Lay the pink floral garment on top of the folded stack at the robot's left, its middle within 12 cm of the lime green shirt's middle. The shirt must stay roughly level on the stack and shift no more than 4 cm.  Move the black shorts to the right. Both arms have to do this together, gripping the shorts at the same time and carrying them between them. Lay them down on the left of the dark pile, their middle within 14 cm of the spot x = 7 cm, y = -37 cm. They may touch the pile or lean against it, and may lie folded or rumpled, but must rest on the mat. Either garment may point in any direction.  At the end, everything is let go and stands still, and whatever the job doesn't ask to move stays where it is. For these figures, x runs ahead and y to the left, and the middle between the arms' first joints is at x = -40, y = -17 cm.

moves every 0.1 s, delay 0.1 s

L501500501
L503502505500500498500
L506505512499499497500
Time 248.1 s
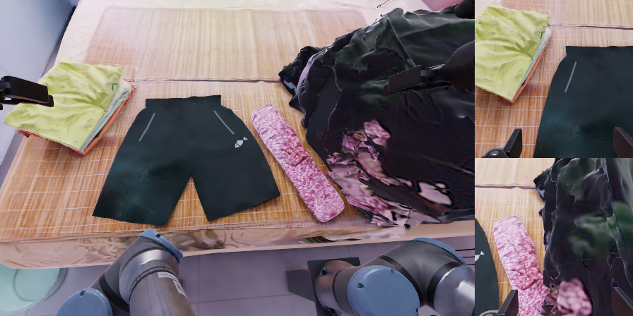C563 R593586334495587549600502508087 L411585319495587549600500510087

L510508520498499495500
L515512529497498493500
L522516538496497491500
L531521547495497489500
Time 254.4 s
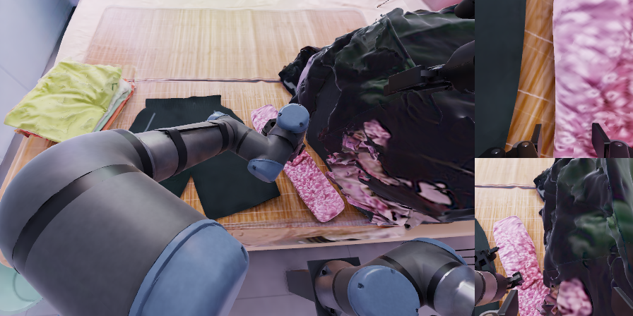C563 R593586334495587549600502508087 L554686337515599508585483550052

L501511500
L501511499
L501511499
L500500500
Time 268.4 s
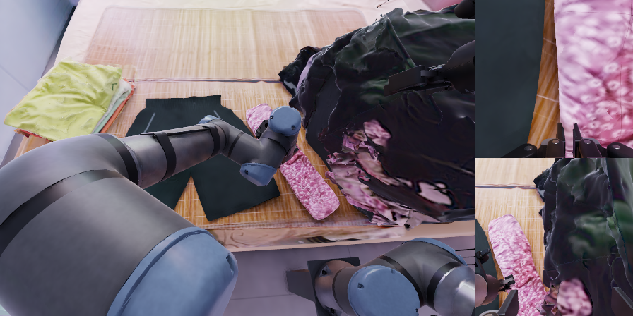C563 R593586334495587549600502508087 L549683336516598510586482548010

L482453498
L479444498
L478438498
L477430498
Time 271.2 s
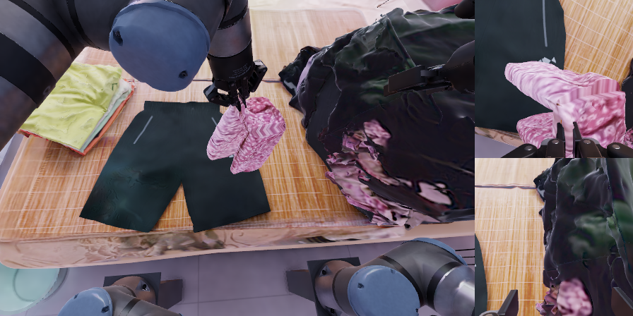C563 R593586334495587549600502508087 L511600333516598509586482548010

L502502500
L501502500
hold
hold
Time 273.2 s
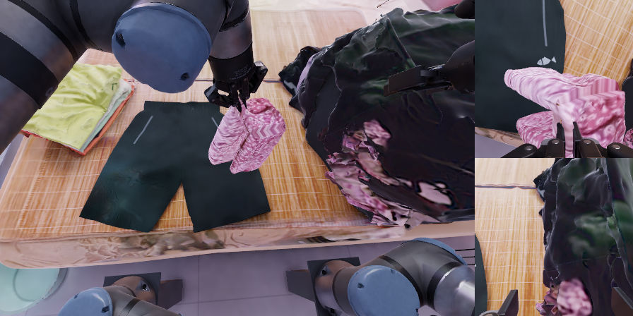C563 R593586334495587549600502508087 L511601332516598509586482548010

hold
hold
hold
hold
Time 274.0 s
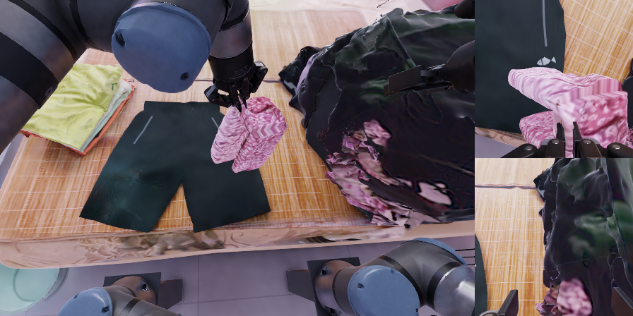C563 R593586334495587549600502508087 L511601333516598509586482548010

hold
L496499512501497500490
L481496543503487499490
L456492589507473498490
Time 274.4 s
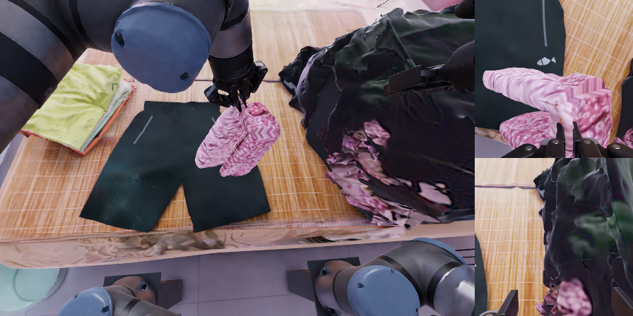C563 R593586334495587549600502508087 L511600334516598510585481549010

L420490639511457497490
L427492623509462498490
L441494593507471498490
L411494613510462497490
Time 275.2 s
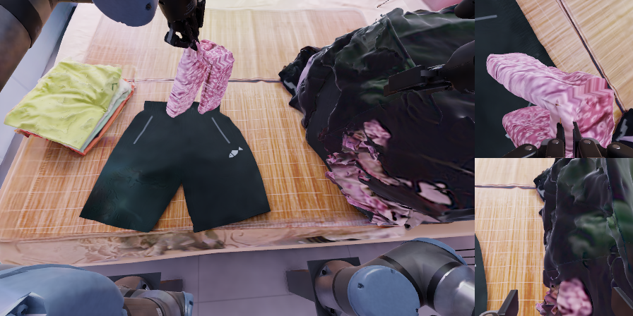C563 R593586334495587549600502508087 L474596386507594532543468584010

L378498592511462496490
L401499570509470497490
L345499592514456496490
L374500570511465497490
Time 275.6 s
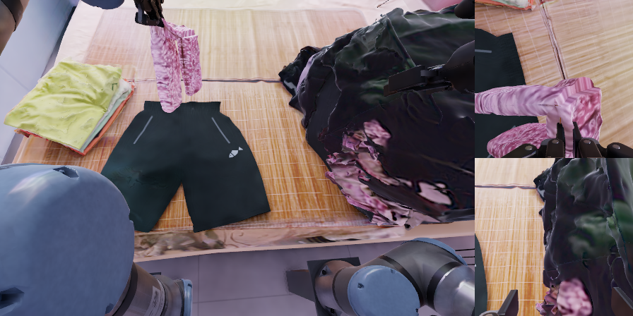C563 R593586334495587549600502508087 L449596405499591541518460590010

L402501551508474498490
L369502555511467497490
L398502540509475498490
L360503545512466497490
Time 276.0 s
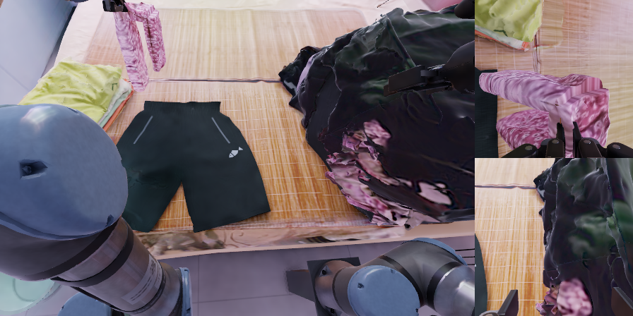C563 R593586334495587549600502508087 L419595419489587547493452587010

L391503533510474497490
L379503530511472497490
L396504522509476498490
L422503515507483499490
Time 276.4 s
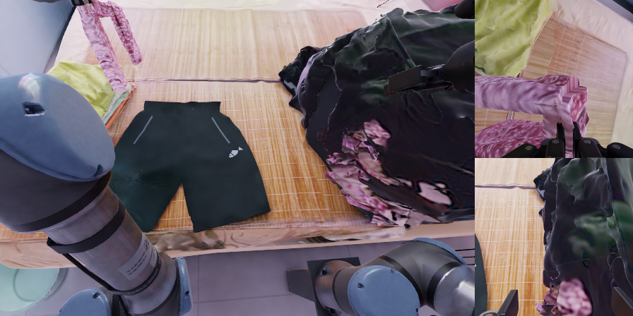C563 R593586334495587549600502508087 L391596427479583551472445578010

L449503509504489499490
L472503505502494499490
L486502502501497500490
L493502501
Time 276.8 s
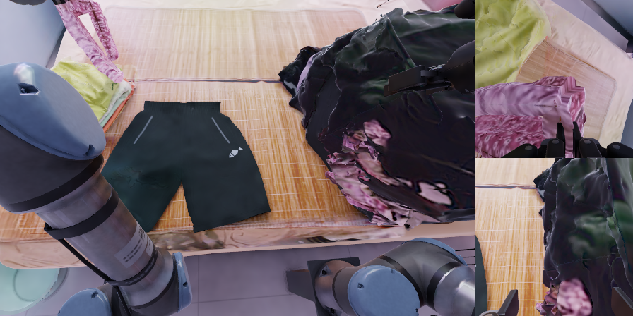C563 R593586334495587549600502508087 L379596429475582552465442574010

L496502501
L498502501
L499502500
hold
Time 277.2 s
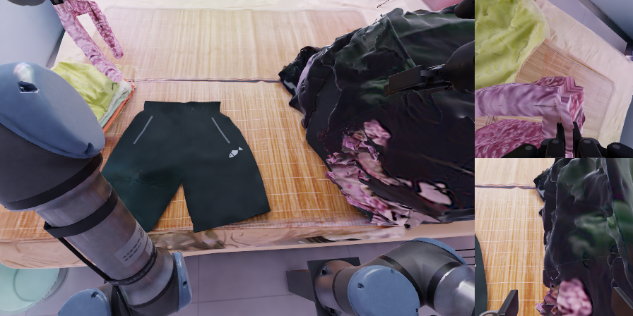C563 R593586334495587549600502508087 L378596429474581552464442573010

hold
L497504497
L493508494
L490511491
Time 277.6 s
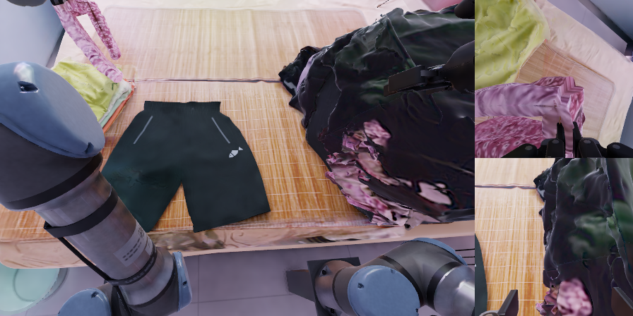C563 R593586334495587549600502508087 L377597429474581552464442573010

L487511490
L486510488
L485511488
L485511488
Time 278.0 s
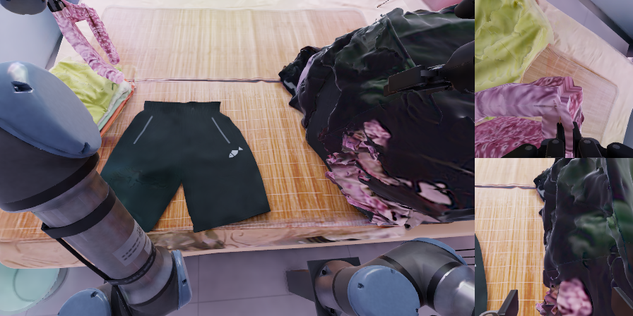C563 R593586334495587549600502508087 L374601427474582552464442573010

L487509490
L487507488
L487505487
L485504485
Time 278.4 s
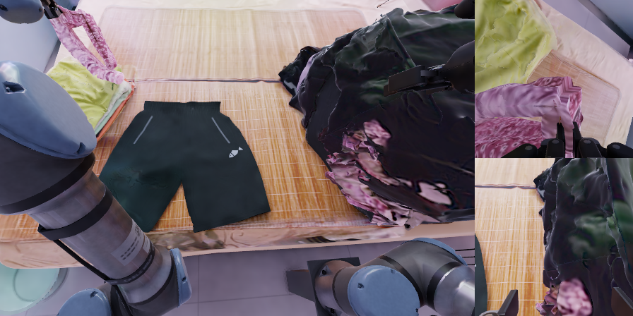C563 R593586334495587549600502508087 L371603424474582552464442573010

L484504484
L484503484
L484503483
L484503483
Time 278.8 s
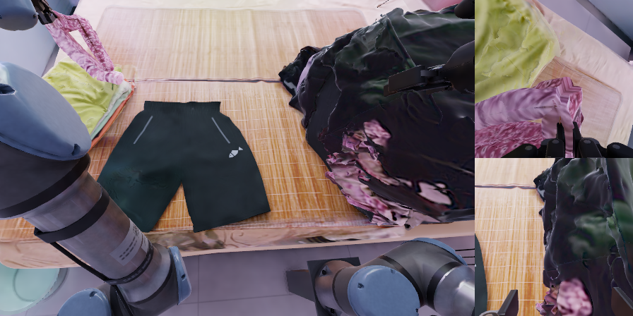C563 R593586334495587549600502508087 L367605420474582552464442573010

L486502485
L486502485
L486503485
L485503485
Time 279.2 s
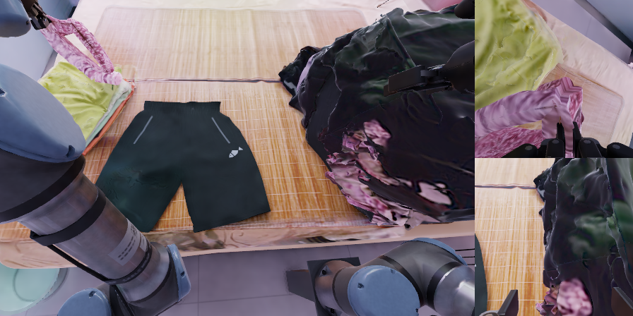C563 R593586334495587549600502508087 L363606416474582552464442573010

L484503484
L484503484
L483503483
L483504483
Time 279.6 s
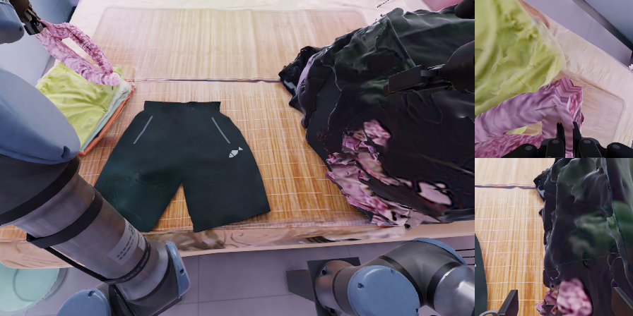C563 R593586334495587549600502508087 L359608413474582552464442573010

L486503485
L487504485
L488505485
L488507484
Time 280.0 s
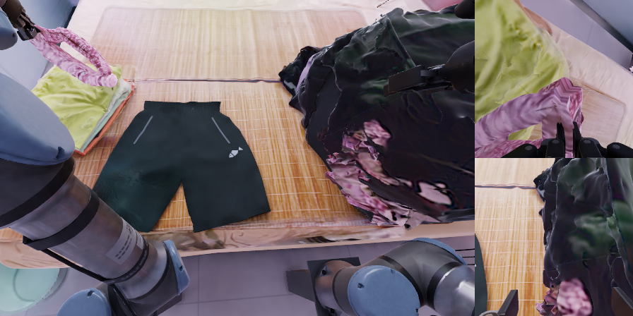C563 R593586334495587549600502508087 L355609409474582552464442573010

L488508483
L488508483
L487508482
L487508482
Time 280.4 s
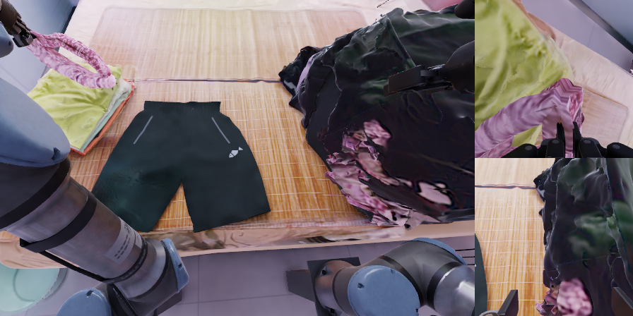C563 R593586334495587549600502508087 L352612405474582552464442573010

L489507485
L490507485
L490508485
L489508484
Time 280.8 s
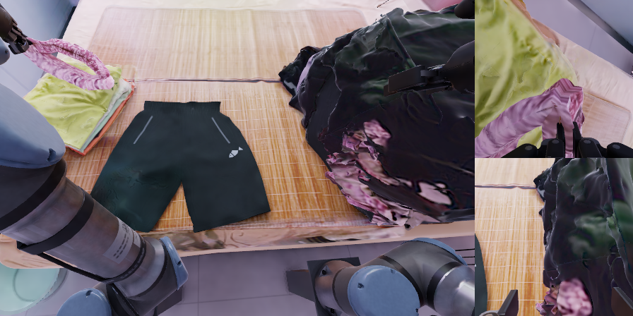C563 R593586334495587549600502508087 L349614401474582552464442573010

L488509483
L488509483
L487509482
L487509482
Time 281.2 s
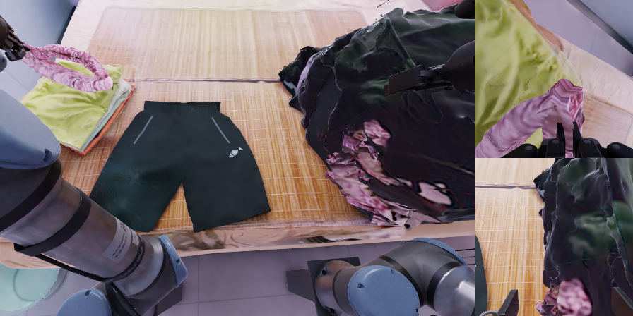C563 R593586334495587549600502508087 L346617397474582552464442573010

L490508485
L490509486
L491511487
L490512487
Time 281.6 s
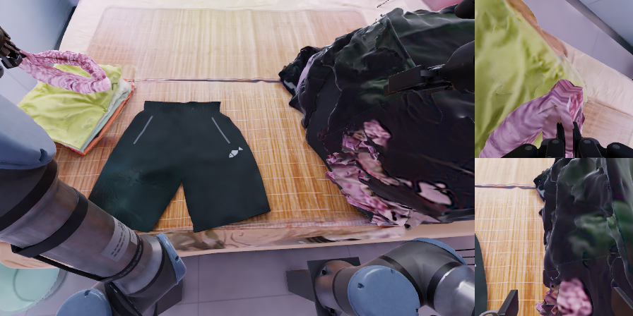C563 R593586334495587549600502508087 L344619394474582552464442573010

L490514487
L490514486
L490515486
L490515486
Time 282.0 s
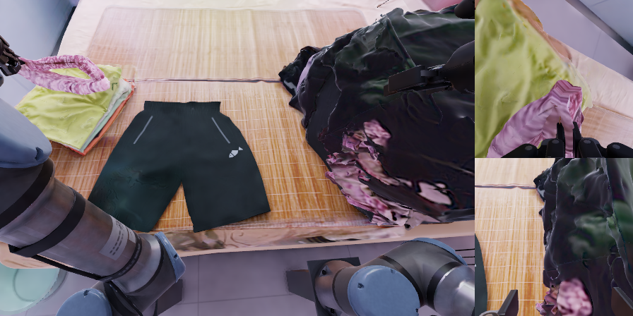C563 R593586334495587549600502508087 L341623390474582552464442573010

L491512488
L491512488
L491513488
L491514487
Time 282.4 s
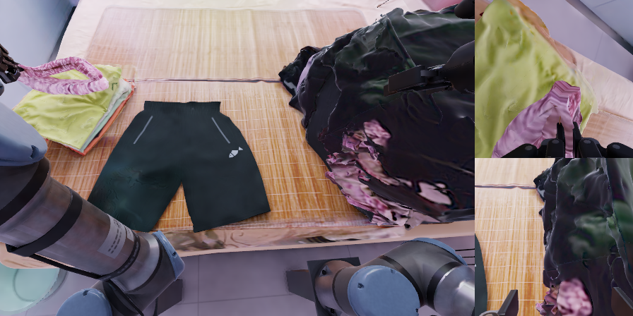C563 R593586334495587549600502508087 L339627387474582552464442573010

L490515487
L490515487
L490516486
L490517486
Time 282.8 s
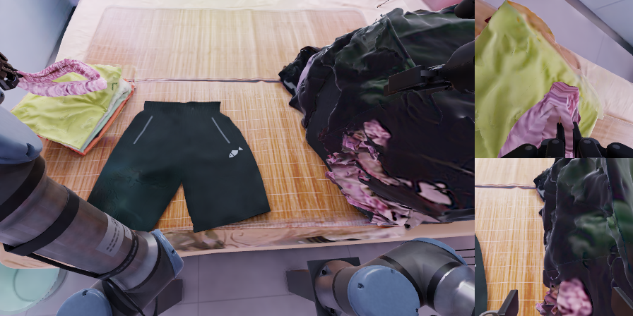C563 R593586334495587549600502508087 L336630384474581552464442573010

L491515488
L491516489
L491516490
L491518490
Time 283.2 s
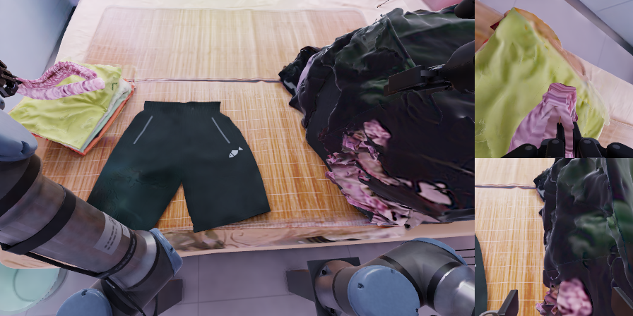C563 R593586334495587549600502508087 L334634381474581552464442573010

L491519490
L491520490
L491520490
L491520490
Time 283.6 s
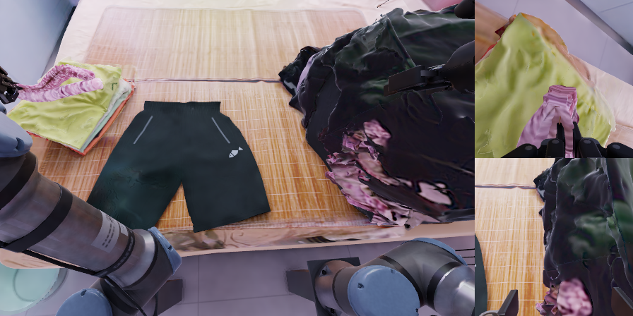C563 R593586334495587549600502508087 L332638379474581552464442573010

L492518491
L493517491
L494516492
L494515493
